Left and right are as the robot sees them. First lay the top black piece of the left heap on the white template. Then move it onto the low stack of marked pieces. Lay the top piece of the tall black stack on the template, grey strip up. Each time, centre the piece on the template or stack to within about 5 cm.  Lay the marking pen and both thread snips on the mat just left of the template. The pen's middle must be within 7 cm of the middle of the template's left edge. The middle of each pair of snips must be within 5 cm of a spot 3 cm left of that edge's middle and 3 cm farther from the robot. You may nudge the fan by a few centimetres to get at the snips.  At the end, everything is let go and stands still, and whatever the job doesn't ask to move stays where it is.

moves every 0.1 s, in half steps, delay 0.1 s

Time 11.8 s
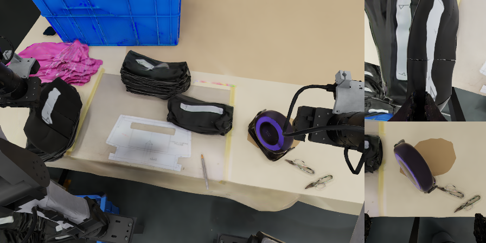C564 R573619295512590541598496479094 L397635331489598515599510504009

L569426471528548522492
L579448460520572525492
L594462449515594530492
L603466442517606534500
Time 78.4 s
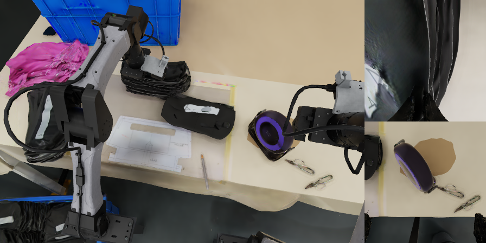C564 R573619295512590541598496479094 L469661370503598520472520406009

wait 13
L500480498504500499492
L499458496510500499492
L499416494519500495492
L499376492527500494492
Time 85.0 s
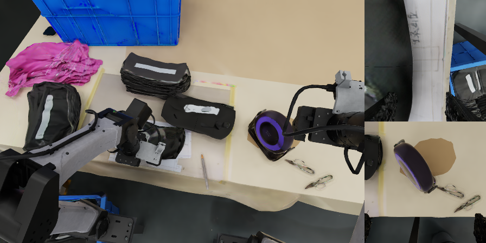C564 R573619295512591541598496479094 L465683304498600503474503403045

R438554491496492501489 L500414498
R418566490498490498489 L500378500
R403576488500490498485 L490364498
R400582493501494496490 L476370485492500503500
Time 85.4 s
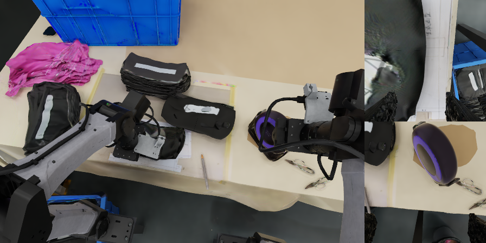C564 R561629292506593536599498489082 L466670307500600508474508404045

R400588497504496497485 L456398476490488501500
R401590501504498497490 L446418476492474499500
R401588503506500497486 L425428483499448490513
R400588505506502497491 L412426493507428481513
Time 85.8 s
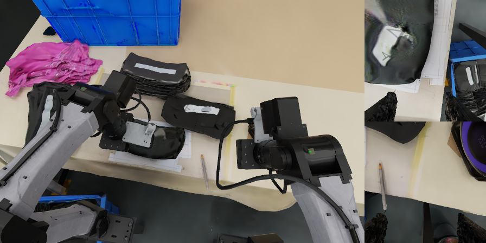C564 R542646288502595531600497502063 L460655308500600510484510402048

R402586507506502499486 L399428503514412474515
R406584510506504501491 L398430507520406471509
R427576515506506501491 L399434513522406468514
R446566516506506499495 L402434519524408468509
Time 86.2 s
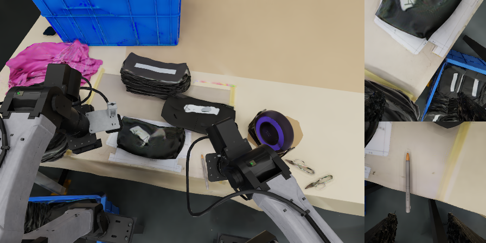C564 R525661285500596528599497511047 L439644310501598521533519408067

R466566519508508499500 L401432525527408468513
R476572516508508499500 L401430529529408467509
R490576514508508499500 L404432533531412467513
R496572515508508499500 L407434538532414469509
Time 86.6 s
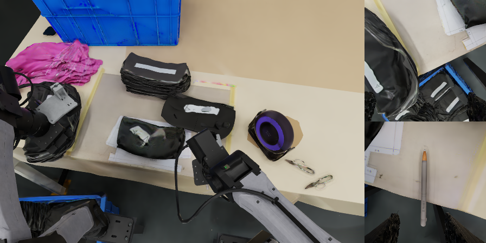C564 R518672285500596528599497510043 L418635312498594533578522441084

R499544518508506499500 L427450539526432472508
R498520516508504499500 L441458541525446478500
R500504514508504499500 L467468537520470485500
R503504510506504497500 L481474535517484491500
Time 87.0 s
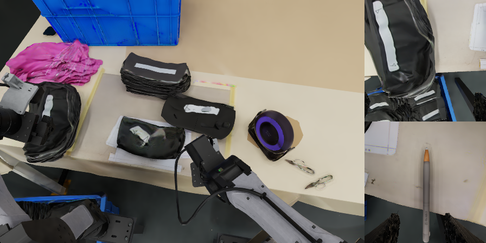C564 R517679286499596529600498509043 L404629313494592539595517475093

R507506505503504495500 L489478532514494496500
R509506503503504495500 L490482530514498496500
R508508501501504496500 L490482530512500498500
R506506499 L490482530512500498500
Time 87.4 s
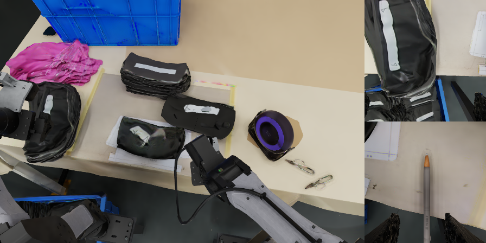C564 R517679287500595531600498508043 L404628314495591541597515480093

R504504499 L492484526510500500500
L494488517508500501500
L497494509
L498498502
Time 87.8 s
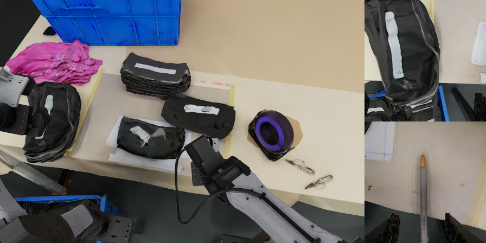C564 R518679287501595531600497507043 L402626317495589545597515481093

hold
hold
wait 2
R501516508500496500500
R503532518
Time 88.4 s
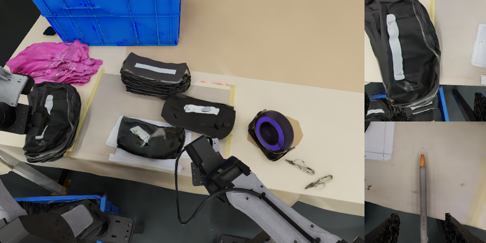C564 R518680287501595531600497507043 L402626317495589546597515481093

R503546518
R498548516
R496534515503494504500
R492524515505494503500
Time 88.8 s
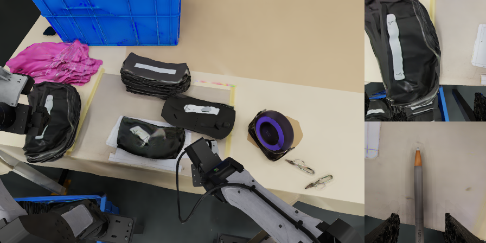C564 R519688287503596529600495507043 L402626317495589546597515481093

R492518515505496505500
R494518511503496504500
R497516507
R500516500
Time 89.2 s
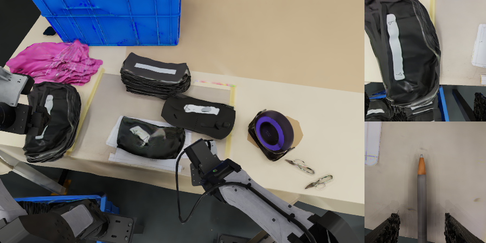C564 R518690289501595532600496508043 L402626317495589546597515481093

R500500500500500500500
R500500500
hold
hold
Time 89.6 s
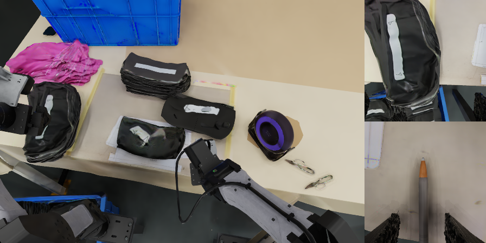C564 R518690290501595533600496508043 L402626317495589546597515481093

R502506500
R502512500
R500512500
R502512498
R503512495
R503512495
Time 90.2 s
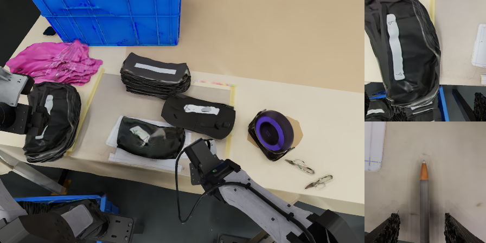C564 R518690290501594533600497508043 L402626317495589546597515481093

R503512495498500498460
R503512495498500498460
R505512491496500499481
R509512491495500497494
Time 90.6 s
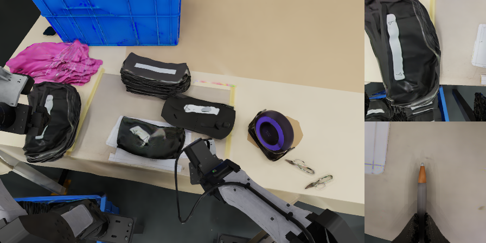C564 R517690291500594534600497508007 L402626317495589546597515481093

R509512491495500497494
R509512491495500497494
R509512491
R509512491
R509512491
R509512491
R509512491
R509512491
R509512491
R509512491
R509488491 L485500496
R509466491 L471500492
R503428491 L456500488
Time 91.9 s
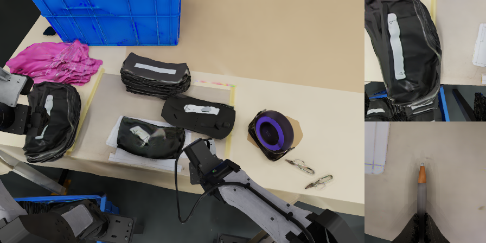C564 R517690291500594534600497508007 L401626316494589546597516482093

R495388497 L452500493
R470380513497500505494 L457496496501508496500
R451394513491500505494 L464492499503510495500
R421436510475502506494 L484490502503510495500
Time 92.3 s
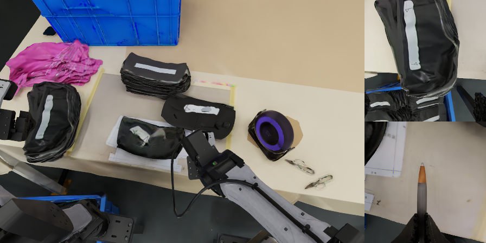C564 R514677293500594533600497508007 L391627313491590544597517485093

R392468510463502508494 L501492506503510495500
R374484511459502512494 L511492508503508493500
R372484509460504514494 L512492510505506493500
R376482509475508520494 L510492511505504493500
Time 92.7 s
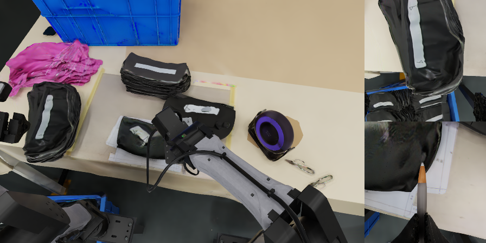C564 R497672299498598522600500508007 L389627313492590544597517483093

R374482509485512524494 L507492509505504493500
R366486512498518527494 L507494507503504495500
R348484525505522532494 L505498505
R334486537511524533494
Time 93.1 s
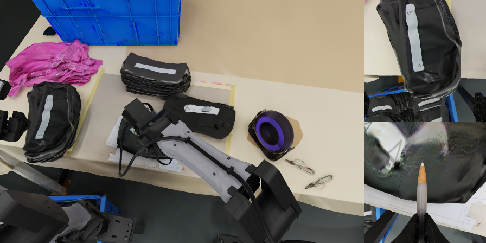C564 R477672302491598518600508503007 L390626314494589546597516481093

R327484548516526536494
R327480558520528535494
R331478562521528535494
R345476562523528533494
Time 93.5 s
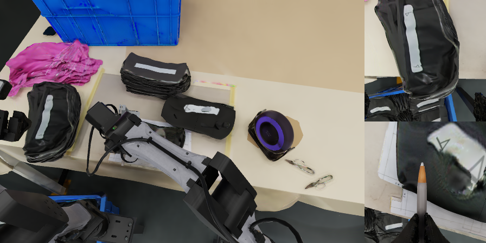C564 R450674307480595525597522494007 L390626314496589546597515481093

R361478557521526529494
R392486547518522524494
R417492541515518520494
R452506528508514511494
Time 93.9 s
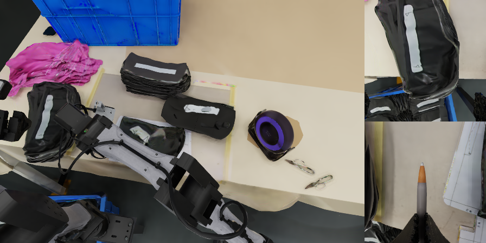C564 R428675314472589535593534487007 L390626314495589546597515481093

R465512523505510505494
R478522517502506500494
R489534510499502494494
R498536502497502492494
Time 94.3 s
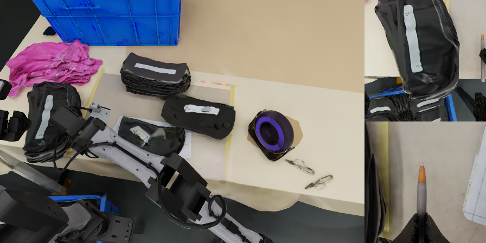C564 R423680317472588538592536483007 L390626314495589546597515481093

R502532498497500492494
R502520498
R500512500499500496494
R500516500
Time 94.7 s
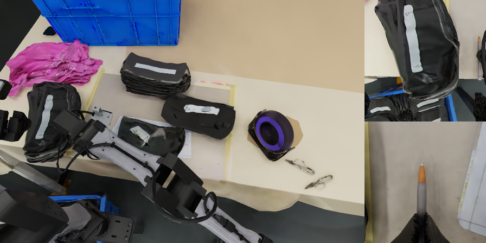C564 R424686317475590536593533482007 L390626314495589546597515481093

R500522500497500494494
R500518498
R498512500
R498498500
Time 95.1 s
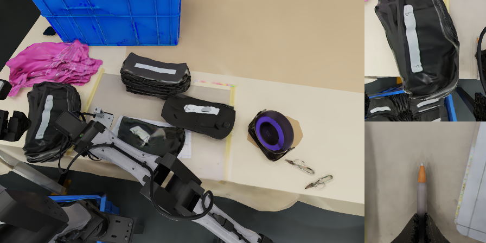C564 R424689317477591535593531481007 L390626314495589546597515481093

R498494500
R498494500
R498494500
R496494501
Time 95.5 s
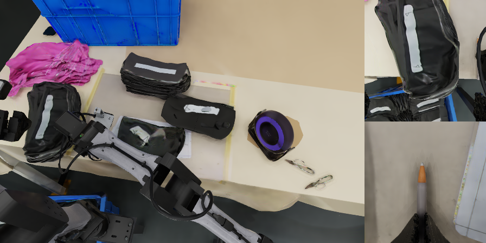C564 R424689317478591535593530481007 L390626314495589546597515481093

hold
hold
hold
hold
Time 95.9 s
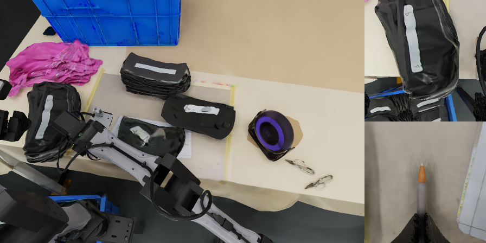C564 R424688317477591535593530482007 L390626314495589546597515481093

hold
hold
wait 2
R500500502502500502518
R500500500502500502518
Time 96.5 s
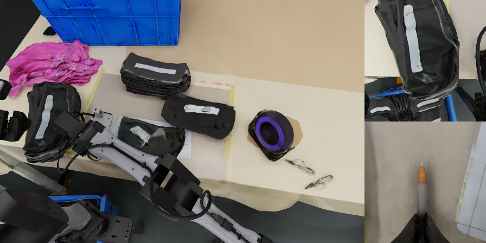C564 R424689317478591535594530481009 L390626314495589546597515481093

R500500500500500502514
hold
hold
hold
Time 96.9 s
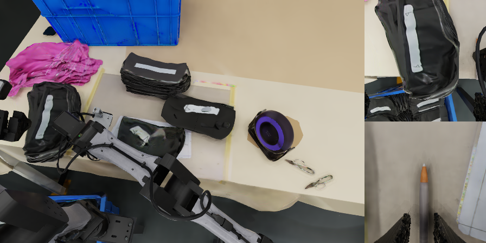C564 R424689317478591536594530482024 L390626314495589546597515481093

R500476500503500504500
R498452502503500508500
R496430503506500511500
R496410503508500515500
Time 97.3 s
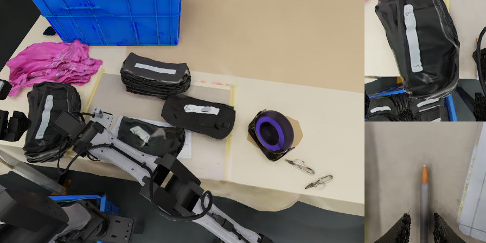C564 R424689317477590536593531482024 L390626314495589546597515481093

R503396504511500517500
R505384507511500521500
R519384507509508521500
R535392507505514518500
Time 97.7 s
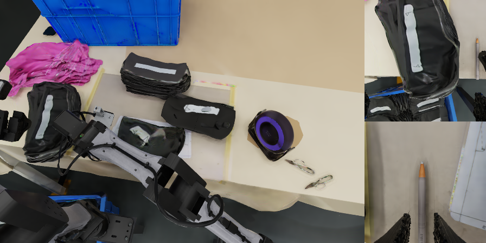C564 R426683315476590537593532482024 L390626314495589546597515481093

R571404499498522514500
R603412499494530513500
R639416497490538512507
R649410498490544514507
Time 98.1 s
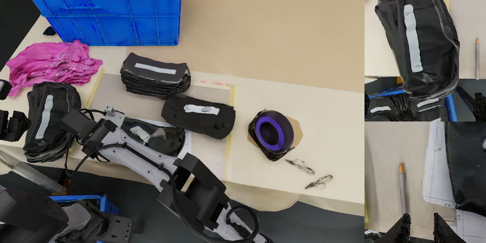C564 R438676312479591536591531472025 L390626314495589546597515481093

R653410493490546516506
R653416485488544514500
R659424478485544510500
R664434471481542509500
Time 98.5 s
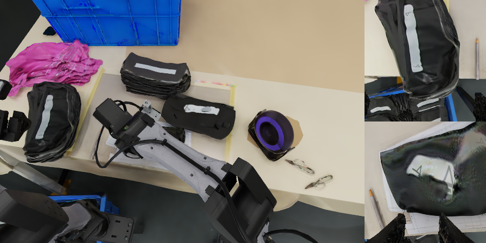C564 R463666312485592536581532451033 L390626314495589546597515481093

R667442465479542507506
R668446459477542506506
R667446455475540506506
R666450451473538506500
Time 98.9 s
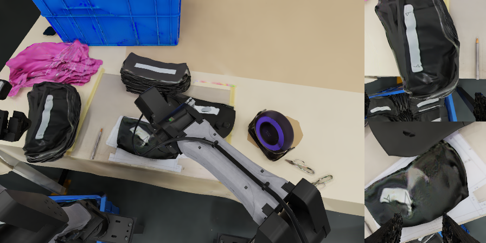C564 R489657311492594533566530431039 L390626314495589546597515481093

R668452446473538506500
R665456441472538504500
R662458437470534504505
R660462435470532504505
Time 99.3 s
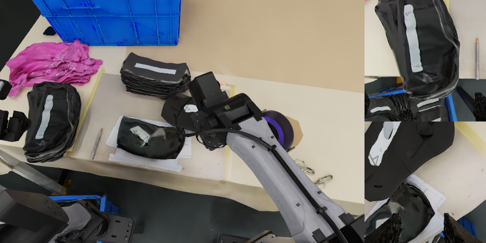C564 R517650310498596526545524414042 L390626314495589546597515481093

R658466434472532504505
R652462437476534504500
R649458441482542499500
R648456447485552494500
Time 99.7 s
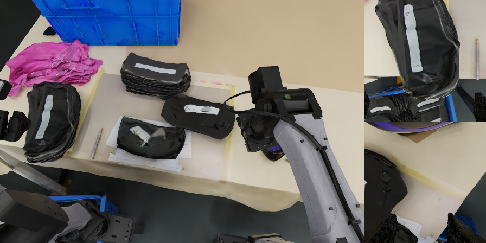C564 R545648305504599513521512403048 L390626314495589546597515481093

R650464449486558488500
R658472448483562482500
R663494451481572479500
R663508453478580477500
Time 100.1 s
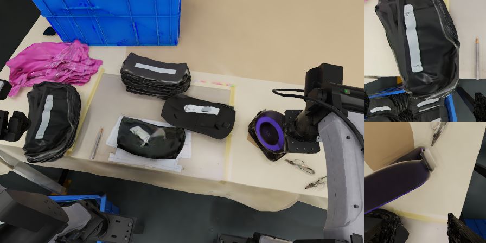C564 R571645301513599506488508401048 L390626314495589546597515481093

R637530457481568481500
R618544464483554484500
R581570476490532489500
R556598483491518495500
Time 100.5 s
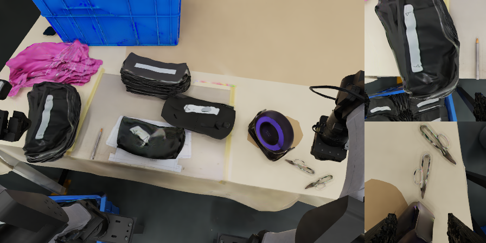C564 R593652296520598491457501410048 L390626314495589546597515481093

R529620490492508501500
R520622501496504501500
R517600508500502498500
R518576509502502498500
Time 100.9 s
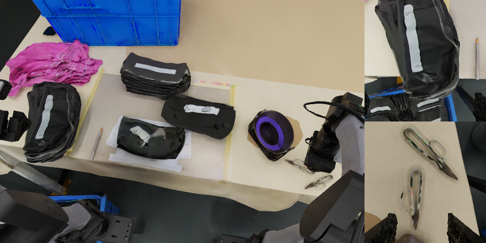C564 R596672293518597484452494412048 L390626314495589546597515481093

R518538511
R515514508
R510502500
R505500493
